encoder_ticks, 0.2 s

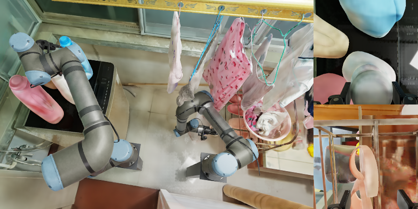R joints -56 -196 -83 -83 37 271, 344 -456 416, -7 -100 0, -1 0 -100, 67. L joints 124 -97 93 -97 -88 32, 324 665 1224, 16 12 -98, 4 -99 -11, 58. Camera -128 62 2103, 37 5 -93, 14 -99 0
1414,-185,1106,1108,2468,5129,67,3463,941,3111,943,1043,2417,58

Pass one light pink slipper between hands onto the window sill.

1414,-185,1106,1108,2468,5129,67,3463,940,3116,939,1043,2417,18
